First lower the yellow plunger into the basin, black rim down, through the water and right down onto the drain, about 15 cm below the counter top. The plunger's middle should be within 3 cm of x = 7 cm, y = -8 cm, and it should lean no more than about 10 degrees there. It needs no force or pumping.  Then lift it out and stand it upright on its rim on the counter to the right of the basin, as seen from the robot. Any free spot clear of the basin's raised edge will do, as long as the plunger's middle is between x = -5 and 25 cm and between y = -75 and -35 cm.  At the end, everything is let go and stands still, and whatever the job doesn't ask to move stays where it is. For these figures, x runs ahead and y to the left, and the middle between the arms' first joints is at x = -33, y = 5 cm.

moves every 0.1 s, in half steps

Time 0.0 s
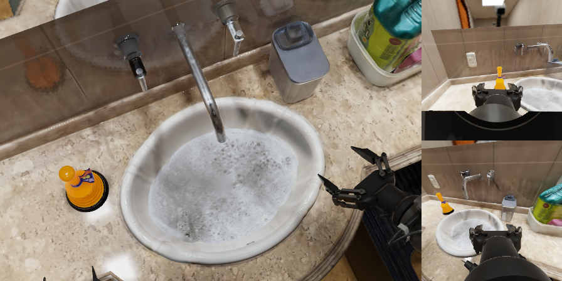C573 R561745317448556564577499563090e633680185 L434744263475526593597505525090e474694113

L499500508e494508504
L497502527502498495500e477532514
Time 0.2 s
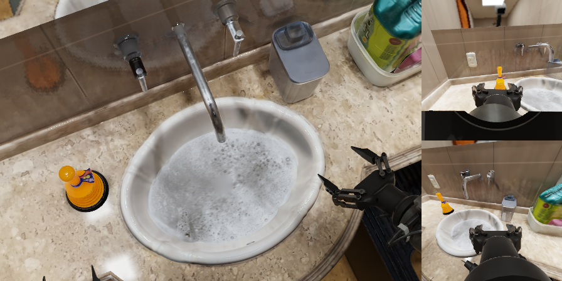C573 R561745317448556564577499563090e633680185 L433744264474526593597504525090e473696113

L494506554503498488500e455560528
L495510576502498486500e433582547
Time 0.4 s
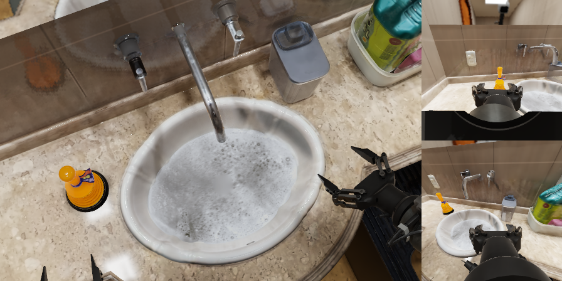C573 R561745317448556564577499563090e633680185 L432745270474526593596499527090e467703117

L496506594500500485500e415592563
L504506605496504485500e404592580
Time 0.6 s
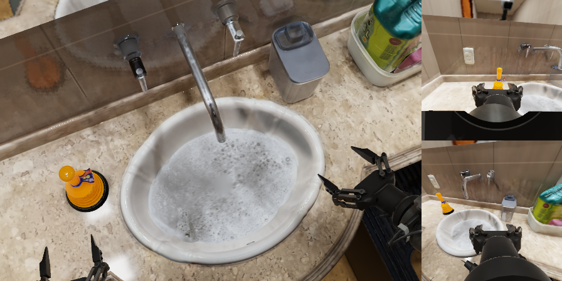C573 R561745317448556564577499563090e633680185 L432747280476529593596493527090e458712124

L504504606492508492500e394584593
L504502600490510498500e390566600
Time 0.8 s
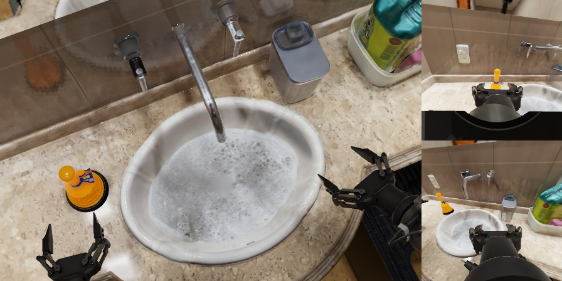C573 R561745317448556564577499563090e633680185 L432747291479533592596491525090e447720134

L499500587486510503500e395548600
L495496572484510506500e404530595
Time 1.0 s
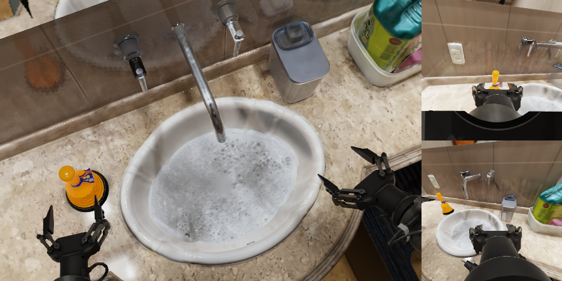C573 R561745317448556564577499563090e633680185 L432748299482539590597494522090e437725144

L488494558485508509500e418514582
L487494540489506510500e438506562
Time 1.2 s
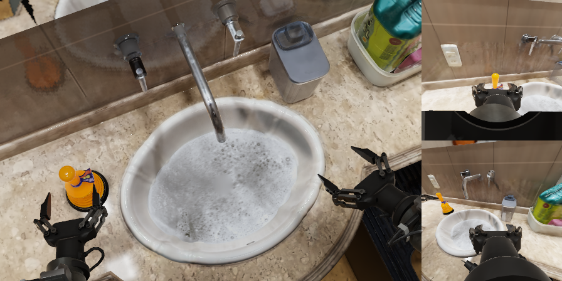C573 R561745317448556564577499563090e633680185 L430747304483543589598498520090e429726151

L491496525494504508500e462500536
L498500510e485500513
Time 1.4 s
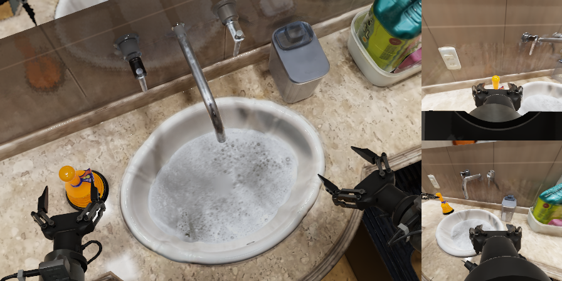C573 R561745317448556564577499563090e633680185 L430747306483544588598500519090e426726155

hold
hold
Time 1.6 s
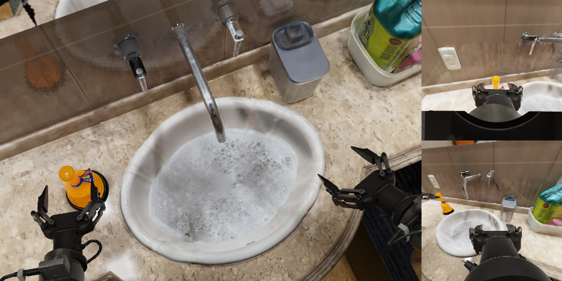C573 R561745317448556564577499563090e633680185 L430747306483544588598501519090e426726155

hold
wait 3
L497510516500500500469
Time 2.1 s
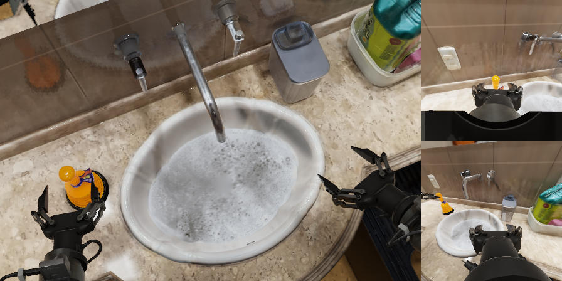C573 R561745317448556564577499563090e633680185 L430747307483544588598501519085e426727156

L492520534500500500469
L491522540501500498460e466500542
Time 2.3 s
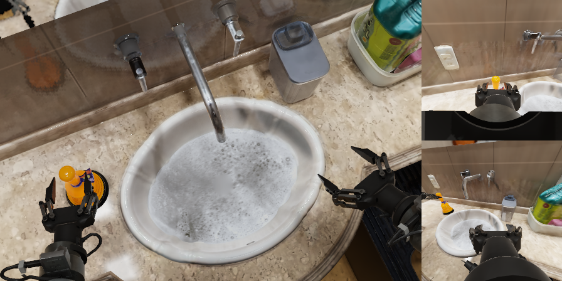C573 R561745317448556564577499563090e633680185 L429749310483544588598500518058e424727159

L490520537500500500475e458492541
L493512521499500502460
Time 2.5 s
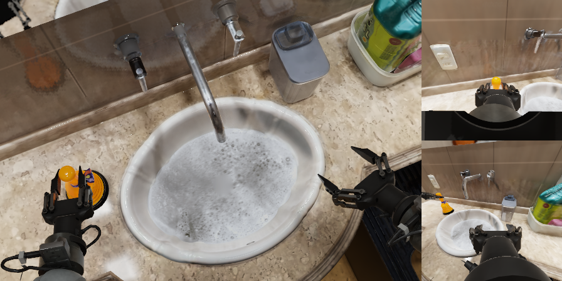C573 R561745317448556564577499563090e633680185 L428751313483544588598501518037e421727162

L499504506500500500460
L499500502500500500470
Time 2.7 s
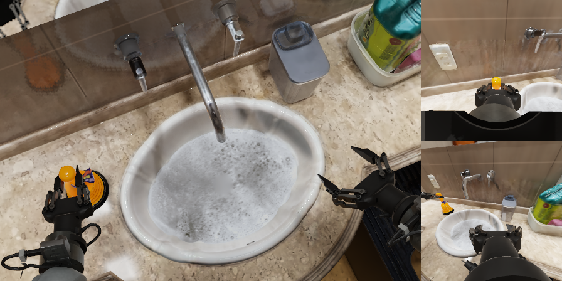C573 R561745317448556564577499563090e633680185 L428751314483544588598501518030e420727163

L502500501500500500471
L502500501500500500471
hold
L513474501
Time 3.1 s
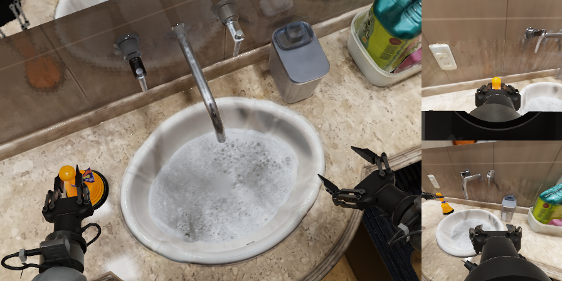C573 R561745317448556564577499563090e633680185 L428751314483545588598501519031e421727163

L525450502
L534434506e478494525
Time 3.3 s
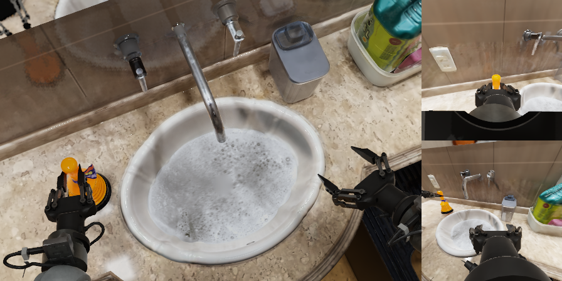C573 R561745317448556564577499563090e633680185 L431746314483546587598501519020e420728165

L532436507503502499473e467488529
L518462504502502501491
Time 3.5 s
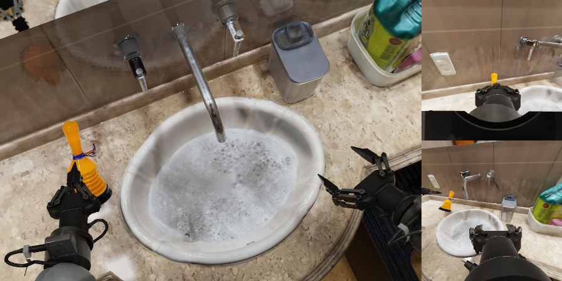C573 R561745317448556564577499563090e633680185 L433741314483545588598500519000e418727168

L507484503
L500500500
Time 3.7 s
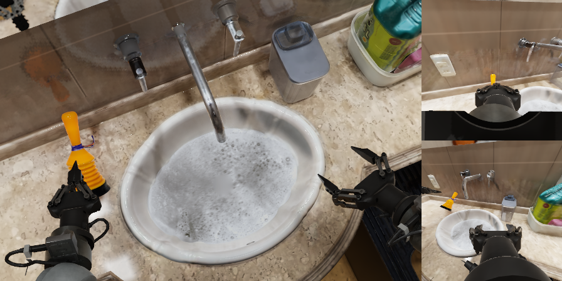C573 R561745317448556564577499563090e633680185 L434740315483545588598500518000e417727168

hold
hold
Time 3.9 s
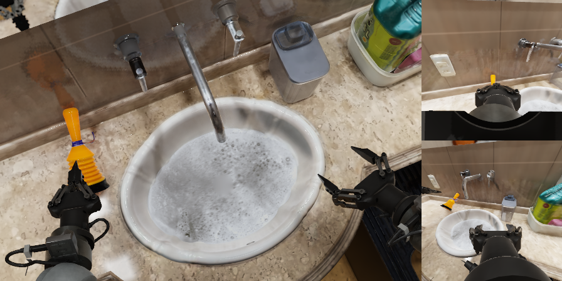C573 R561745317448556564577499563090e633680185 L434740315483545588598500518000e417727168

hold
L493512516487498499540
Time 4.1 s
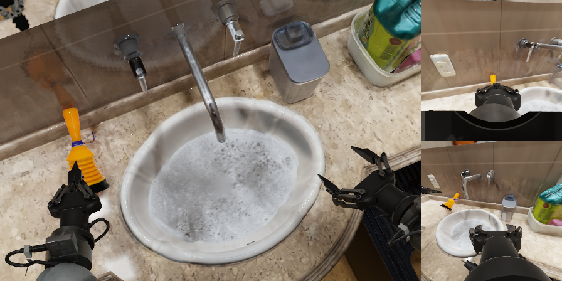C573 R561745317448556564577499563090e633680185 L434741315483547587598500519005e416726170

L488524532476498500540
L481522548471498502540e388422626
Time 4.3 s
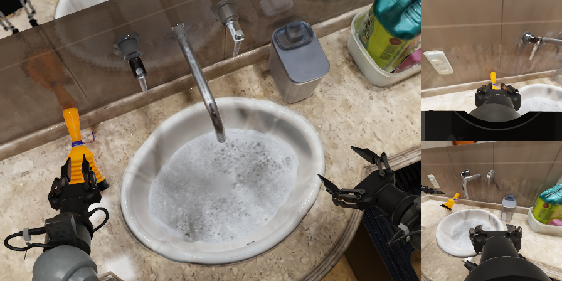C573 R561745317448556564577499563090e633680185 L433745318483556581598501520035e407721181

L480530550466498503525e399408637
L474528554465498504513
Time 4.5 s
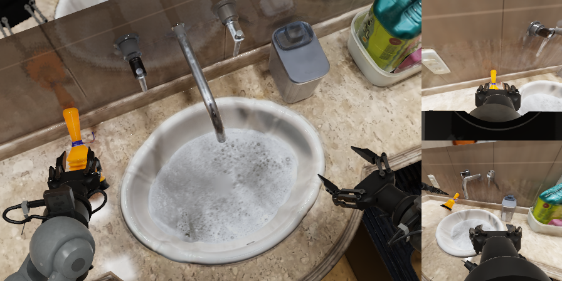C573 R561745317448556564577499563090e633680185 L432748323483566573598503520051e398712195

L476528550466498503505
L481512533481498503500e468434578
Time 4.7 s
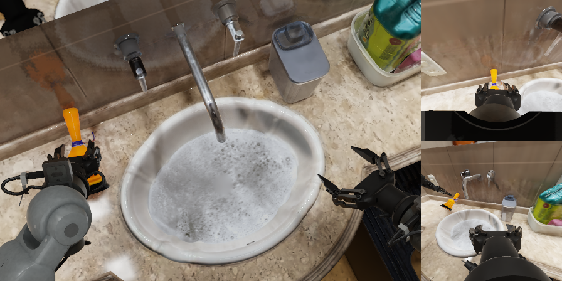C573 R561745317448556564577499563090e633680185 L430751327483574566598505520054e394705206

L481510529485498504500
L487522525479498502500
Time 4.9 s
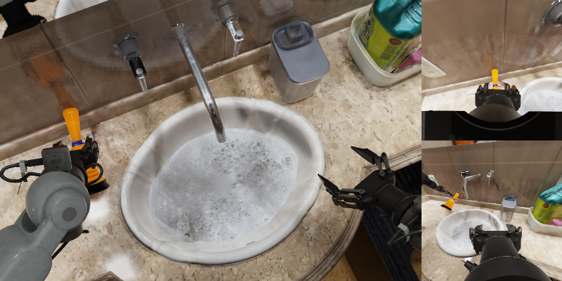C573 R561745317448556564577499563090e633680185 L429753330482578560598507520054e392700212

L488516532482498501500e490440568
L486512522487500501500e490444552
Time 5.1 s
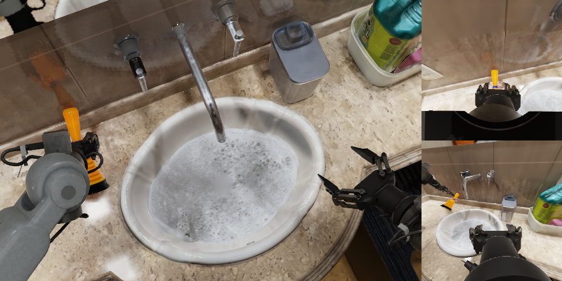C573 R561745317448556564577499563090e633680185 L428754332482581555598508520054e391695218

L488508519493500501500
L492508514495498502500
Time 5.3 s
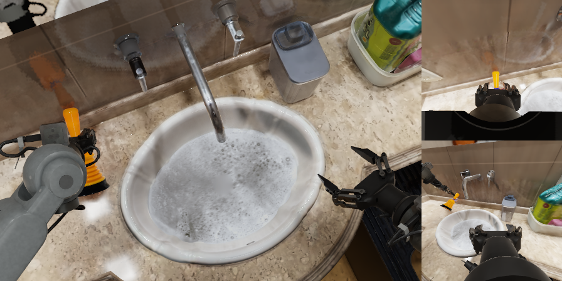C573 R561745317448556564577499563090e633680185 L427755334481582554597509520054e391692221

L497510512496500500500e498470525
L497508512496500500500e493458525
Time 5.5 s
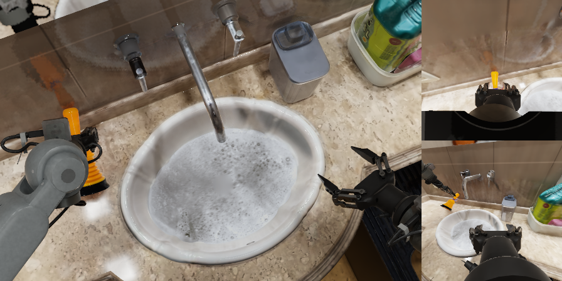C573 R561745317448556564577499563090e633680185 L427756335482583552598509520054e391689223

L491506511
L494506513497500501500
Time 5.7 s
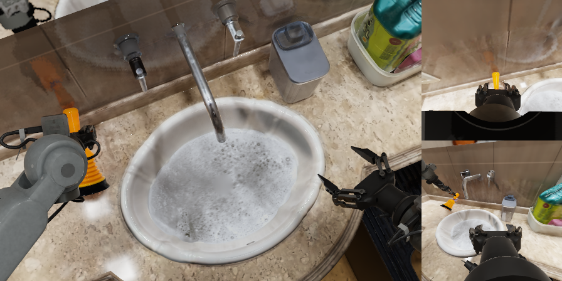C573 R561745317448556564577499563090e633680185 L426757336481584551597510520054e390687225

L499504508e496468518
L498500504e494468513
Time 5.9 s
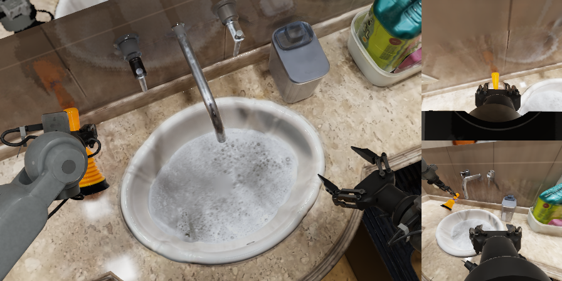C573 R561745317448556564577499563090e633680185 L426757337481584551597509520054e390684226

L495498502
hold
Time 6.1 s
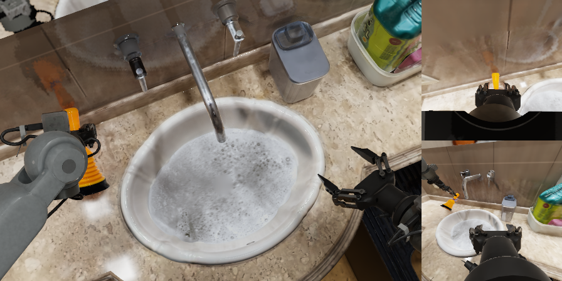C573 R561745317448556564577499563090e633680185 L426757337481584551597510520054e390683227

hold
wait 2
L497512507498498499500
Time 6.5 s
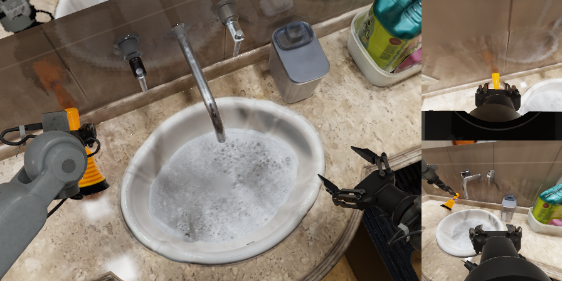C573 R561745317448556564577499563090e633680185 L426757337481584551597510520054e390683227

L495522515499496497500
L494532519501496498500
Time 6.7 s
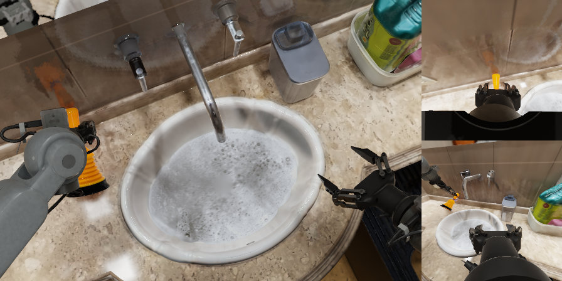C573 R561745317448556564577499563090e633680185 L425760339481584551597509522054e391684228

L492536518501496498500e505478524
L494534515499496497491e503468528
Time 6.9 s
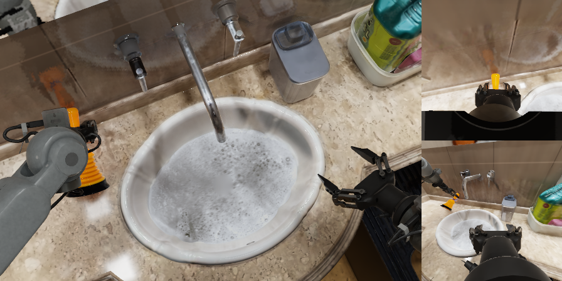C573 R561745317448556564577499563090e633680185 L425764341482584550597507523053e391682230

L488522517499498502491
L493514510499500502460
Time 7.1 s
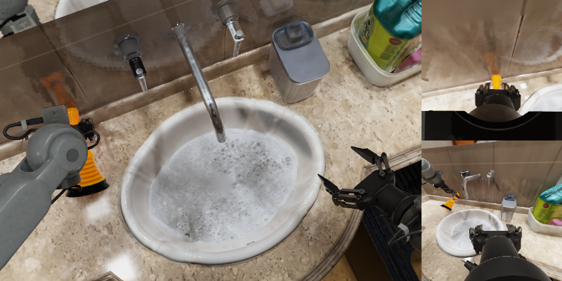C573 R561745317448556564577499563090e633680185 L424765343481584550597508524041e392681232

L498506504500500500460
L501502498500500500466
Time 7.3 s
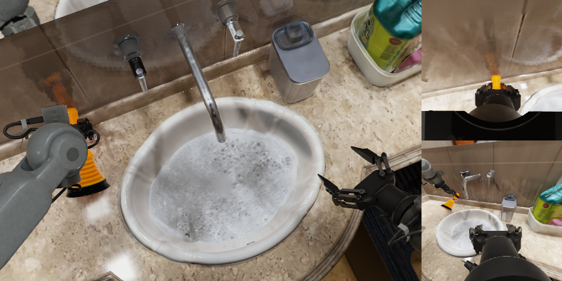C573 R561745317448556564577499563090e633680185 L423766343481584550597508524029e392681232

L503502499500500500473
L503502499500500500473
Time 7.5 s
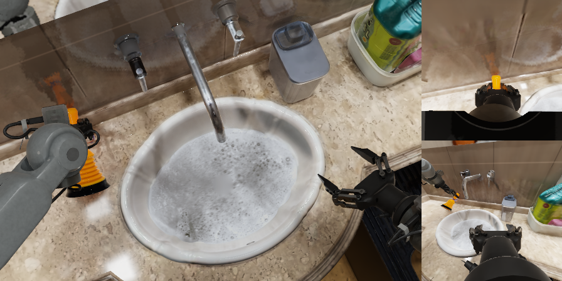C573 R561745317448556564577499563090e633680185 L423766343481584550597508524029e392681232

L503502499500500500473
L502492495504500500490
L503482488508502501490
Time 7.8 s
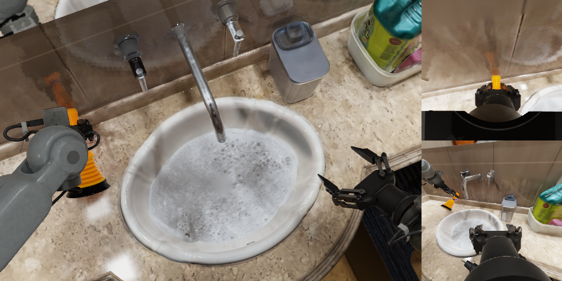C573 R561745317448556564577499563090e633680185 L423765342480583552597508524029e391680231

L506468476518502504490e473474462
L510458467529502504490e468476444
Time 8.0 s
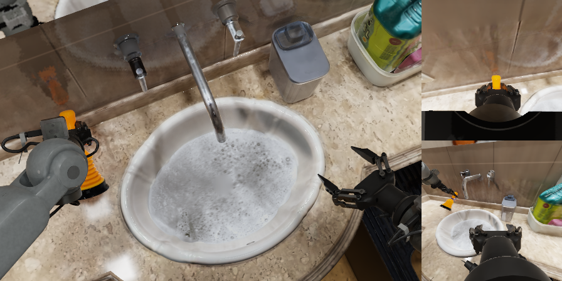C573 R561745317448556564577499563090e633680185 L423761340479578559597507525029e388679226

L514458454533504506490
L518462449535504504490
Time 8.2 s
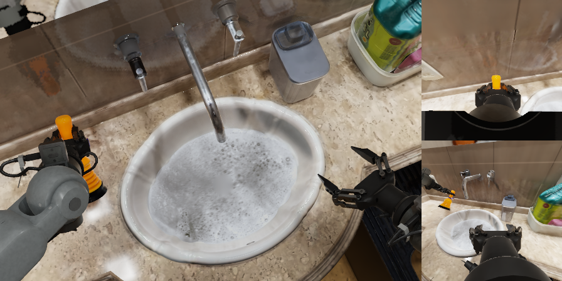C573 R561745317448556564577499563090e633680185 L423756336477568569596507525029e385678219

L521470448535506504490
L519472447535504504490
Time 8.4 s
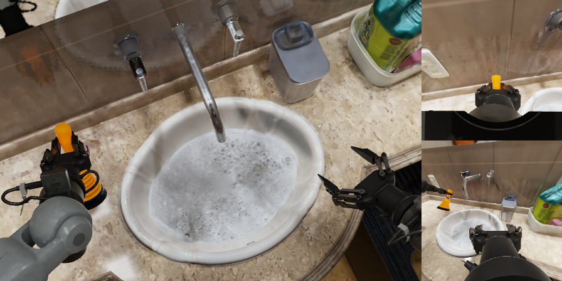C573 R561745317448556564577499563090e633680185 L424752331476557579597506525029e383679211

L516478448535504504490
L516484448534504506490
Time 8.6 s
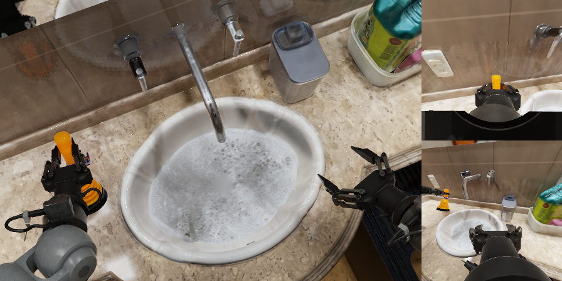C573 R561745317448556564577499563090e633680185 L425749326476545586597505525029e382680205

L514492449534502506490
L513496451535502504490e505532454
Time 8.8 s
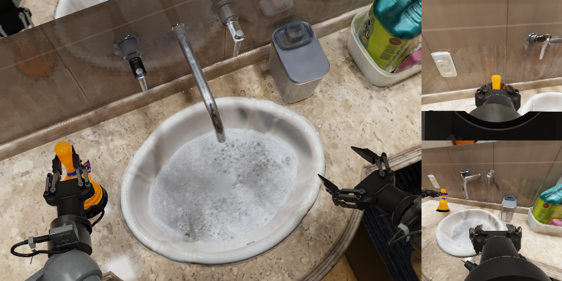C573 R561745317448556564577499563090e633680185 L426747322476531592597504524029e383683200

L508502451533502504490e508536458
L503506458531502505490
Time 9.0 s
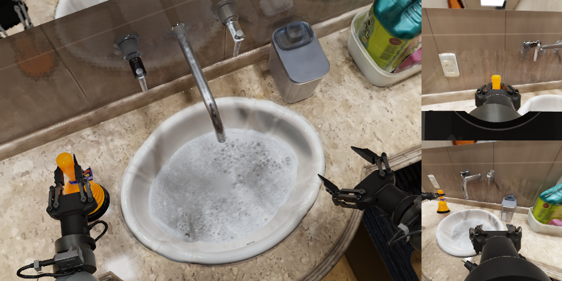C573 R561745317448556564577499563090e633680185 L427747317477518596597502523029e383686196

L500510474518500504490
L498516479514500502490
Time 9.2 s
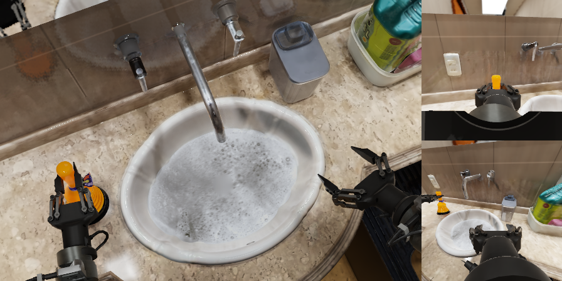C573 R561745317448556564577499563090e633680185 L427747314477511597597501523029e384689195

L503504484520502504490
L498514479515500505490
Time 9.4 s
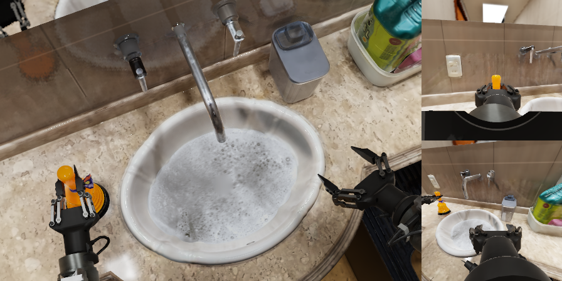C573 R561745317448556564577499563090e633680185 L428748313477504597597501523029e385691195

L498510484514500502490
L499510488513500501490e513530486
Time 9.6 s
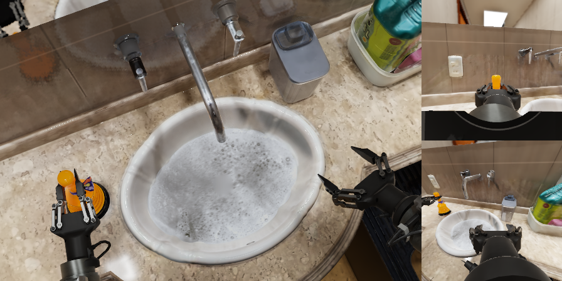C573 R561745317448556564577499563090e633680185 L428749311477499597597500523029e386693194

L500514491512500503490e515534485
L498510490514498504490
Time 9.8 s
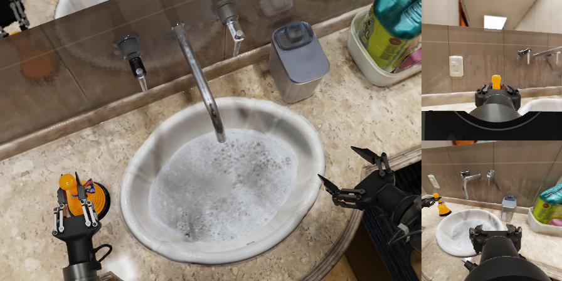C573 R561745317448556564577499563090e633680185 L428750310478494597597500522028e387696193

L497508492510498502490
L496508498
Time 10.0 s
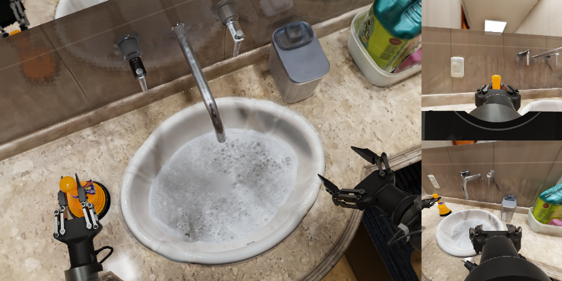C573 R561745317448556564577499563090e633680185 L428750309477490597597500523028e388698193

L496506500e504508491
L496506500e504506491
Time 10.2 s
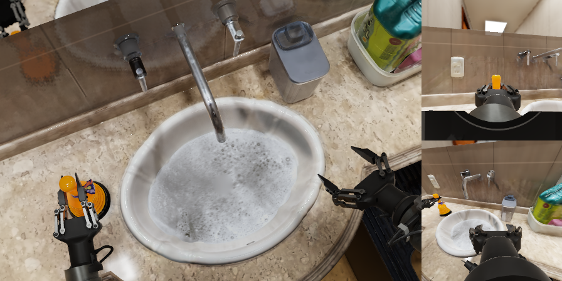C573 R561745317448556564577499563090e633680185 L428749309477490597597500523028e389699192

L496506498
L498506499
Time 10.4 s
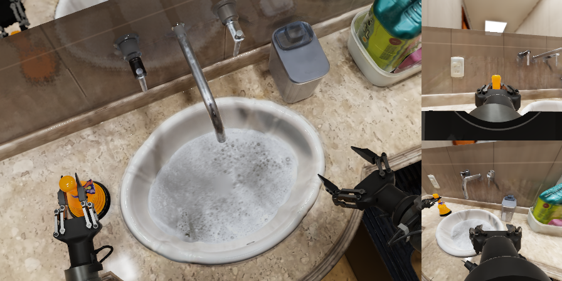C573 R561745317448556564577499563090e633680185 L428750309477490597597500523028e389699192

L498506499
L496506498
L496506498
L496506498
L496506498
L496506498
L496506498
L496506498
L497506497500500500540
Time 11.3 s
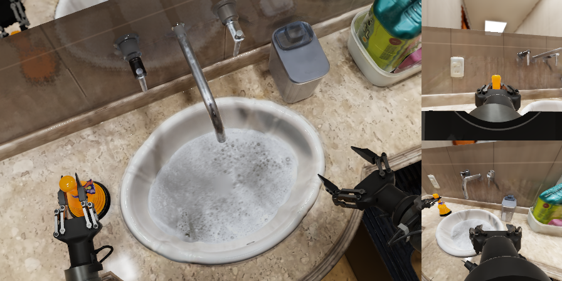C573 R561745317448556564577499563090e633680185 L428750309477490597597500523031e389699192

L497506497500500500540
L500502496486496496540
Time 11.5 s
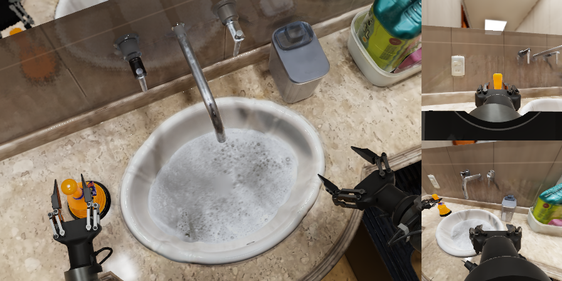C573 R561745317448556564577499563090e633680185 L427752308476493597597501524060e389699191

L503492497477492492522e493484477
L512480499476494490508e491482476
